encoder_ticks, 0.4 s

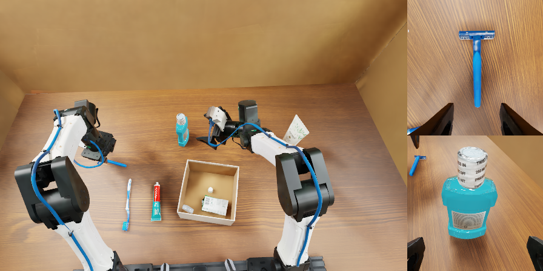R joints 11 117 72 7 -50 -38, 468 -32 130, 36 85 -39, 93 -34 12, 96. L joints 11 120 96 -66 -1 -59, 392 328 76, -1 0 -100, 95 -31 -1, 43. Camera 26 -2 854, 49 -3 -87, -5 -100 1
2178,3379,2864,2132,1474,1611,96,2172,3419,3141,1295,2040,1371,43

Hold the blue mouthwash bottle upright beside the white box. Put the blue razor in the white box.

2172,3421,2888,2201,1365,1726,97,2175,3424,3148,1291,2043,1368,43
